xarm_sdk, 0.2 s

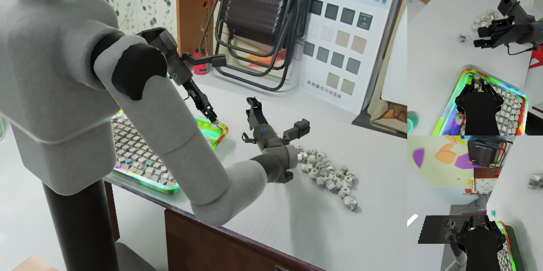R 543 -87 146, 62 79 0, 0 -1 -100, 35. L 476 -1 104, 21 -58 -78, -80 -57 21, 18. Camera -366 -699 777, 62 55 -56, 66 -75 0
right.set_servo_cartesian([542.6, -87.2, 145.7, -90.1, -0.4, -38.0])
right.set_gripper_position(411)
left.set_servo_cartesian([476.3, -0.8, 103.9, 165.3, -35.8, -45.7])
left.set_gripper_position(207)

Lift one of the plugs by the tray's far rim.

right.set_servo_cartesian([542.5, -81.2, 144.4, -90.1, 0.2, -38.5])
right.set_gripper_position(398)
left.set_servo_cartesian([478.2, 2.8, 113.2, 155.0, -37.1, -35.1])
left.set_gripper_position(37)
